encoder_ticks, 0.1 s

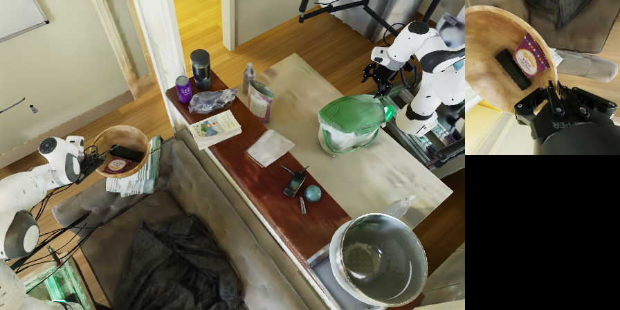R joints 34 16 18 -124 -21 155 -26, 384 499 197, 22 17 -96, -97 -9 -24, 14. Camera 493 -443 1498, 30 41 -86, 81 -59 0
2440,2235,2253,636,1805,3811,1750,14

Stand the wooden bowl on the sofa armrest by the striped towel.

2476,2295,2221,663,1748,3829,1811,0
